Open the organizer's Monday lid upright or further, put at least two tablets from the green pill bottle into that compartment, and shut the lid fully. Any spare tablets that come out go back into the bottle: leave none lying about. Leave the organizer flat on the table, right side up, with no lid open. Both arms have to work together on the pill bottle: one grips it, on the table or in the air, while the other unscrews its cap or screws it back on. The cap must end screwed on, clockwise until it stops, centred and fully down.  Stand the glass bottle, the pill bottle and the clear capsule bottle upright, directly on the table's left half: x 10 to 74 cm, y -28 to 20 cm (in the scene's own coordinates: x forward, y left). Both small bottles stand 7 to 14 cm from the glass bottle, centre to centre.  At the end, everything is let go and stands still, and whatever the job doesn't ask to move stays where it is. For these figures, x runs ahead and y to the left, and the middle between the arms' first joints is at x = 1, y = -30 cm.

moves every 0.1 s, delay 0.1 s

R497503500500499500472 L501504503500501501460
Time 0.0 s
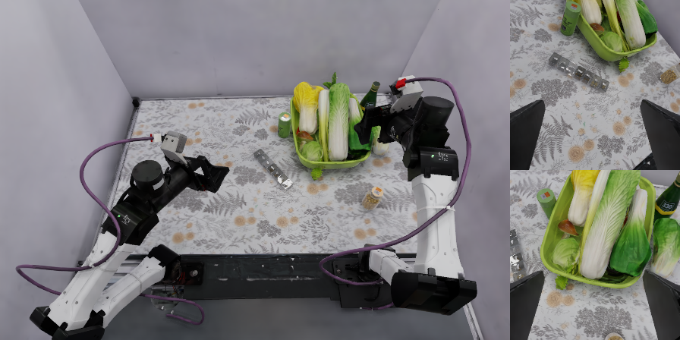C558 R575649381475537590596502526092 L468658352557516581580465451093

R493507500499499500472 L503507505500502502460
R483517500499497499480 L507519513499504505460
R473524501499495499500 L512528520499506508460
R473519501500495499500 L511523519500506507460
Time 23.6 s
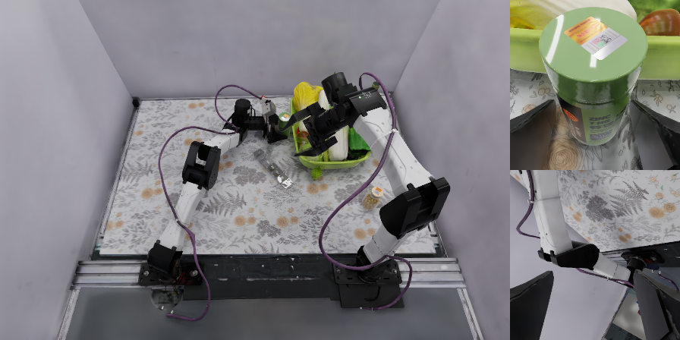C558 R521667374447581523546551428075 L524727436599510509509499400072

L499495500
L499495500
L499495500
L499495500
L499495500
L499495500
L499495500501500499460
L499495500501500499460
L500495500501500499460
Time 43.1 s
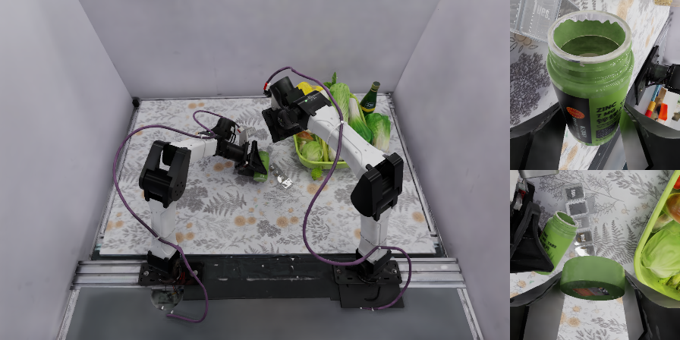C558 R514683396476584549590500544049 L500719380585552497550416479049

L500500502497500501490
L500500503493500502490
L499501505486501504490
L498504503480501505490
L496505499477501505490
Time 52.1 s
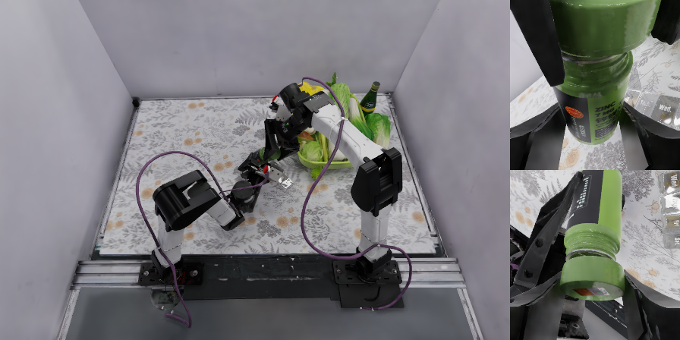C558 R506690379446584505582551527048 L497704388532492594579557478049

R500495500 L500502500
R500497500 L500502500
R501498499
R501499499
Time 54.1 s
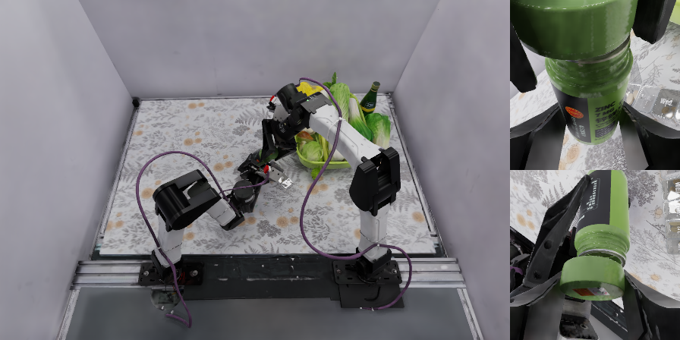C558 R504690380446584506581551528048 L496706388532495595578559477049

R493518505499503500490 L502494498
R493518505496506501490 L503494499
R493517505495509502490 L503494499
R493514505493512503490 L503493499502501498490
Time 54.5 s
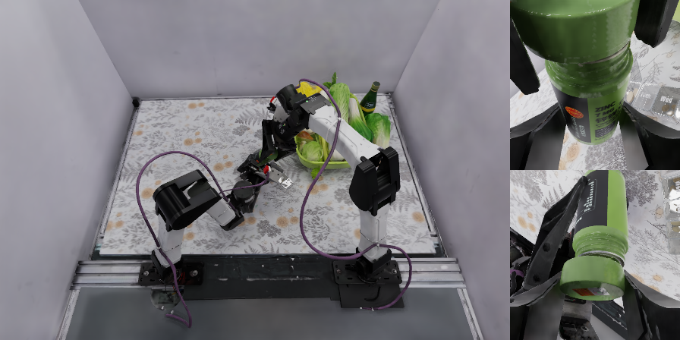C558 R504692380446584506582552524048 L495706388532495595578559477049

R493512504492514504490 L503494499
R494509503490516506490 L504493499
R495505502489517506490 L502497500
R497501502488519507490
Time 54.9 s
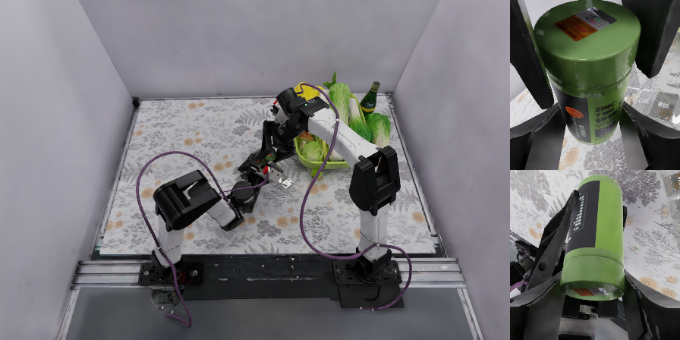C558 R503694380445583507583555510048 L496705388533493594578558477049

R497499501487521508490
R497499501486523509490
R498499501485524509490
R498498502485525510490
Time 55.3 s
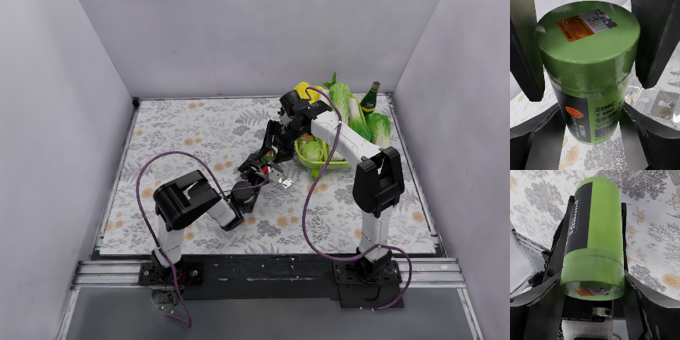C558 R502695380442581508580559488048 L496705388533493594578558477049

R498498502484525510490
R498498501484524509490 L500498501
R497498502484524509490 L500498501
R498498501487520508490 L500498501
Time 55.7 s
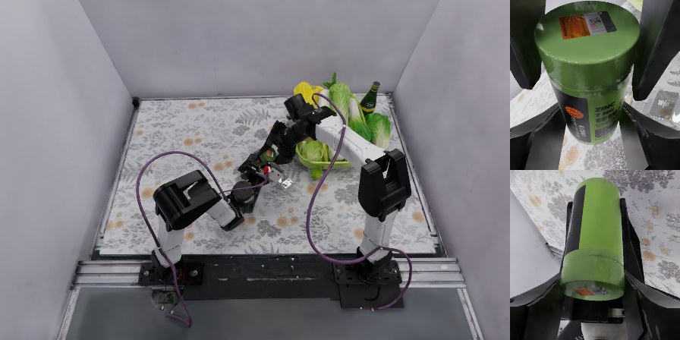C558 R502694380439578511571561464048 L496705388533494594578558477049

R499499501490515507490
R499499500493510505490
R499500500495506504490
R500501499497503503522
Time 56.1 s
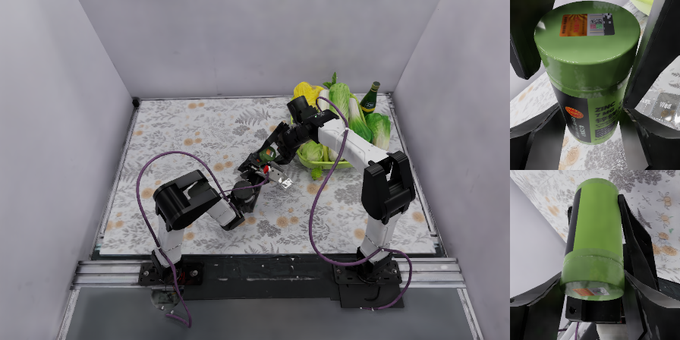C558 R502694380437577514562560449048 L496705388532493595579558478049

R500502499498502502522
R500502499499501502521
R502502500 L498502499
R502500500 L497503499
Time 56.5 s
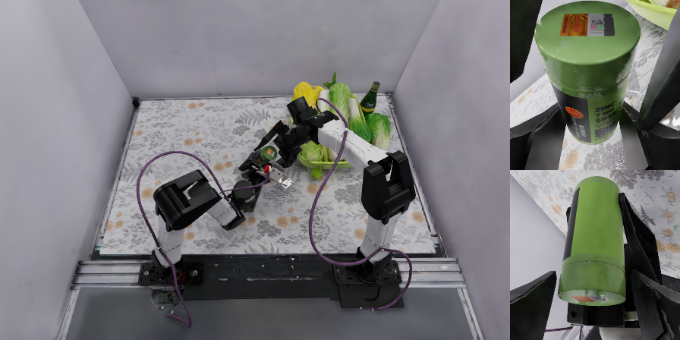C558 R501694380436576513560560446069 L497704388533492594579557477049

R503500500 L496503499
R503500501 L496503499
R504499502503498497500 L496503499
R505499502505495496500 L496503499
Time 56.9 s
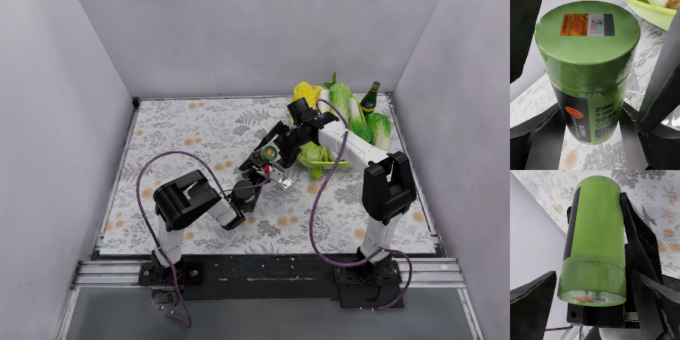C558 R501694380435575513559561447069 L497704388533492594579557477049

R506497503508491492500 L496503499
R509495505512487489500 L496503499
R510495507514485487500 L496503500
R511501509514484485500 L497503500
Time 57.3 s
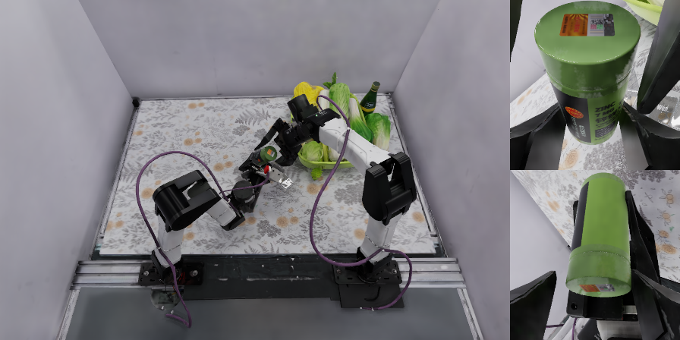C558 R502691380436576514564562456069 L497704388533493594578557477049

R511509507511485485500 L498502500
R510511507509487486500 L499503501
R507510505506491489500 L499502501
R505509504504494492500
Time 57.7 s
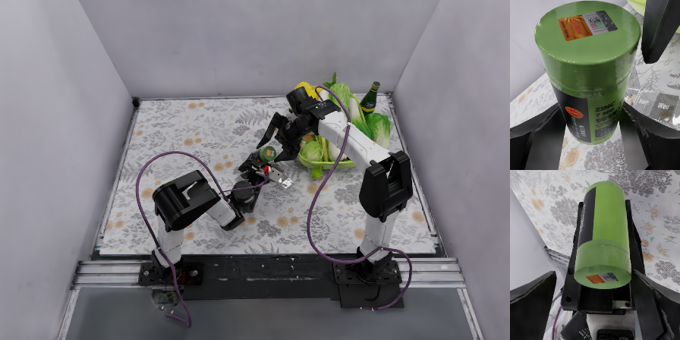C558 R504689382442580516575560471069 L497704388533493594578558477049

R503509503502496494500
R501510503501497495500
R501509504501498495500
R500508504500499496500
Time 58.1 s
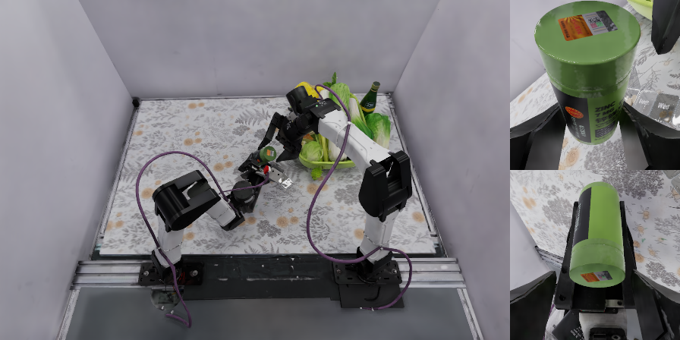C558 R505689382444581516577558475069 L497704388533493594578558477049

R500507503500499497500
R499505501
hold
R498499500
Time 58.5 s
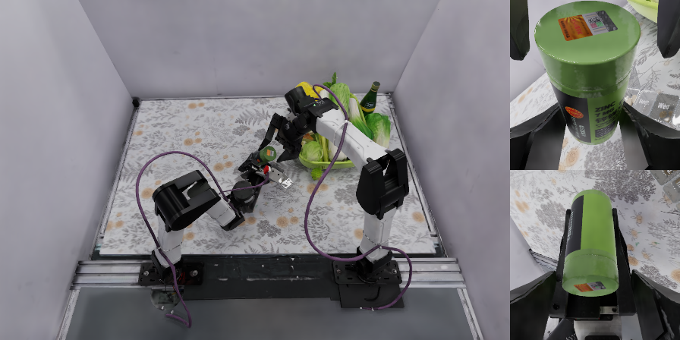C558 R506692383446583515579556476069 L497704388533493594578558477049

R498498500
hold
hold
hold
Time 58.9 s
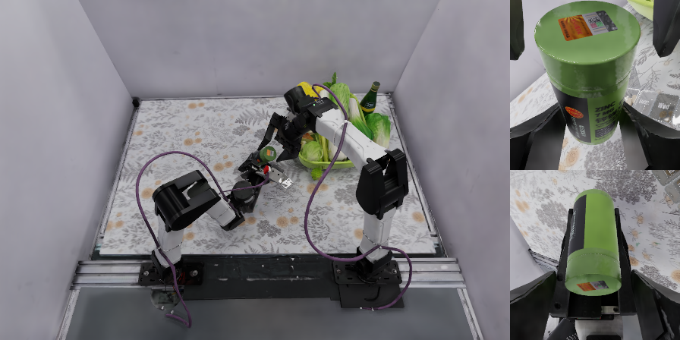C558 R505691383446583515579556477069 L497704388533493594578558477049

hold
R500501499501498499500
R500501500502497499500
R499500500505492497500
R499499500508488496500
R499499500510485495500
R500500499511484494500
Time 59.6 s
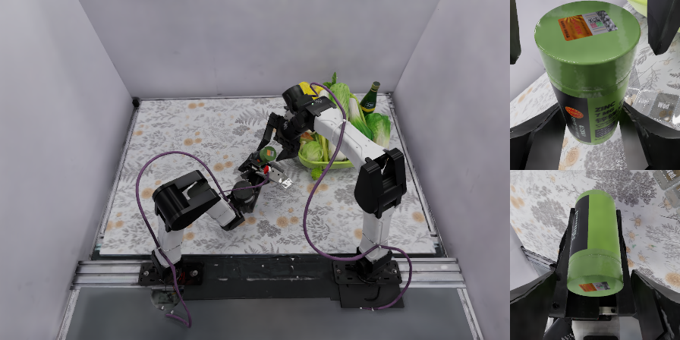C558 R505691383447583515582555485069 L497704388533493594578558477049

R502501499509486495500
R502501500507489496500
R503501500505493497500
R502501500503496498500
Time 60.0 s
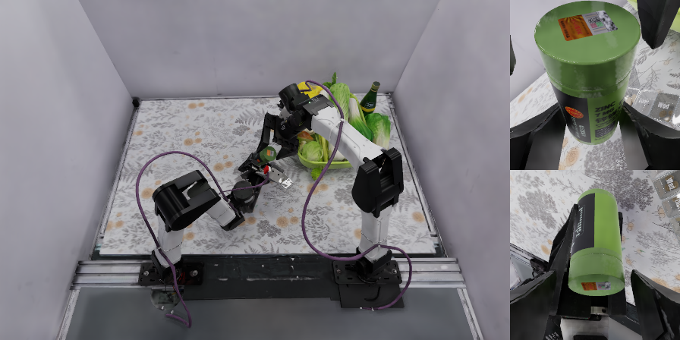C558 R504691383448584515585553500069 L497704388533493594578558477049

R501501500502498499460
R501500500501499499460
R501500500501499499460
R500499500500499500460
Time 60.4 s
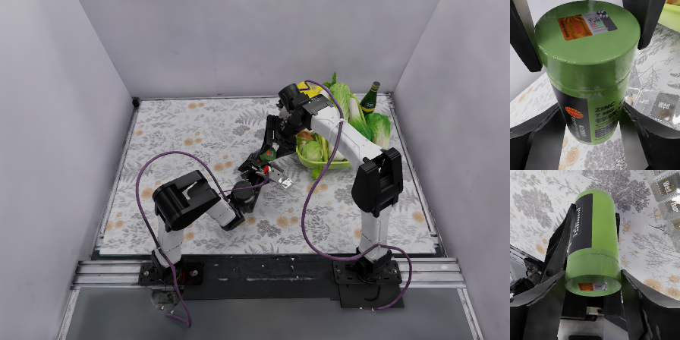C558 R505691383449584515586552503049 L497704388533493594578558477049

R500500500500500500460
R500500500500500500460
R500500500499502501490
R500500500498504501490
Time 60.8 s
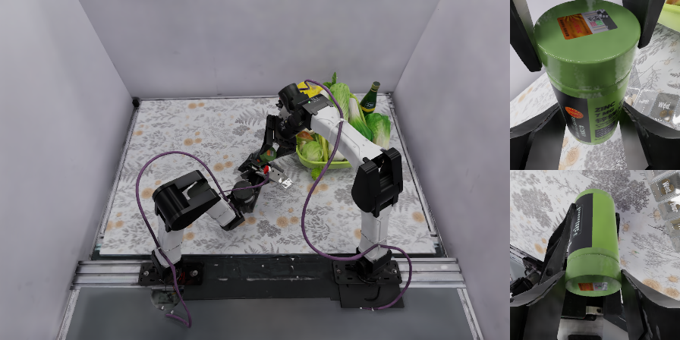C558 R505691383449584515586551503049 L497704388533493594578558477049

R500500500495508502490
R501501500492512504490
R501501500490515505490
R501501500488518507490
R501500499488519508490
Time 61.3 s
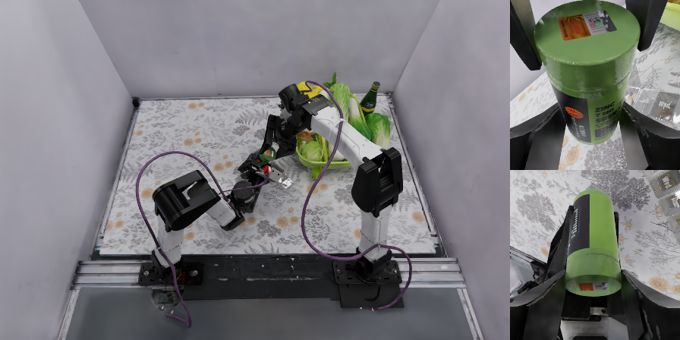C558 R505692383449585515585552494049 L496705388532494594578558477049

R501499499488519508490 L502497500
R501497498488520508490 L502496500
R501497498487520508490 L502496500
R501497498487521508490 L501496500
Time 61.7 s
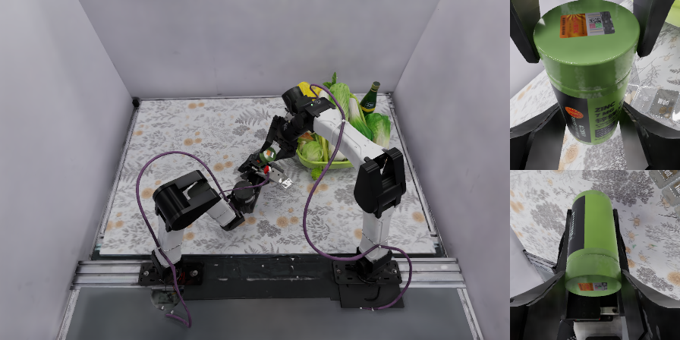C558 R505693383448584515580555476049 L496706388532495594578558477049

R501497498486521509490 L501496500
R501497498486522509490 L501496500
R501498498486522509490 L500496500
R501498498486522508490 L500497500
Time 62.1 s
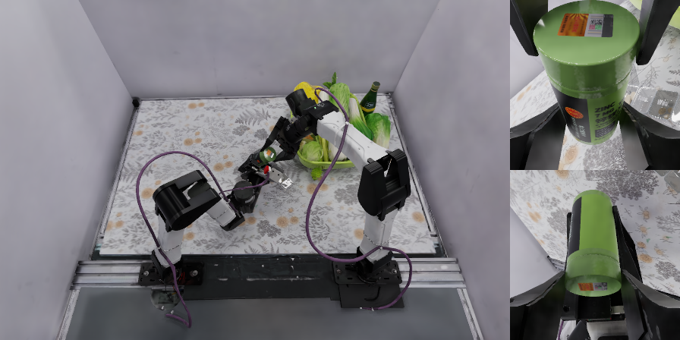C558 R505693383445582516572556458049 L497705388533494594578558476049

R501498498485522508490 L500497500
R501499498485522508490 L500498500
R501500498485522508490
R502500498485522508490
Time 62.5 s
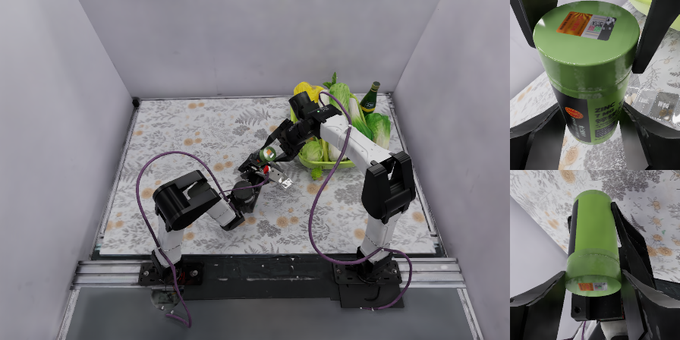C558 R505692382444581517561555442049 L496705388532493594579557477049

R502501498484522508490
R502501498484521508490
R502501498485520507490
R502501498487517506490
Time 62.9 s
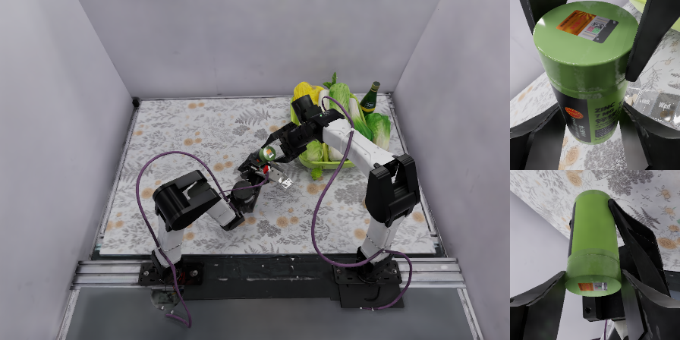C558 R505692382442579519548552429049 L496704388532493594579557477049

R503502497489514505490
R503502497490512504490
R502501498490511504490
R502501498490511504490
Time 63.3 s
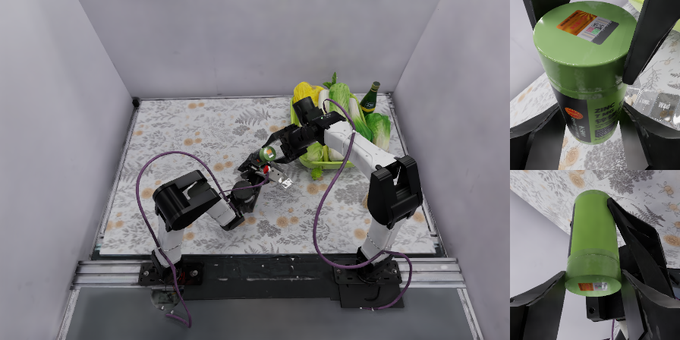C558 R505692382442579520544551426049 L496704388533493594579557477049

R502501498490511504490
R502501498490511504490
R501501498490510504490
R501500499491509503490
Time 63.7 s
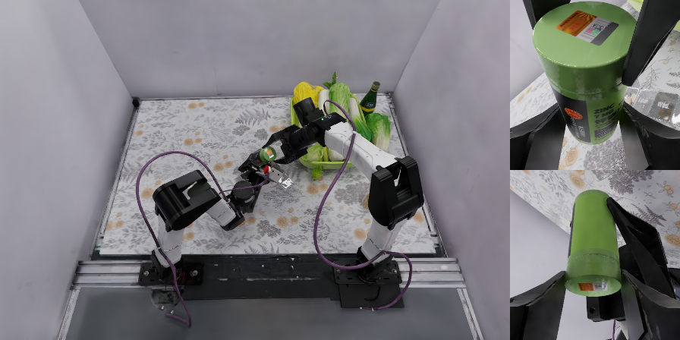C558 R506693381441579520542550424049 L497705388533494594578558476049

R500500499492508503490
R500500499493506502490
R500500499494505502490
R500500499495503501490
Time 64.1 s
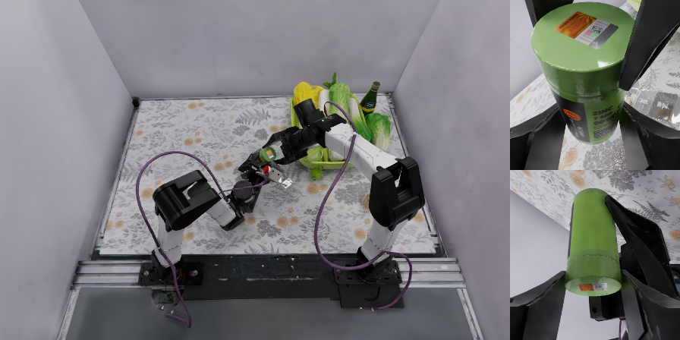C558 R505693381441578520537548421049 L497705388533494594578557476049

R500500499497502500490
hold
hold
hold
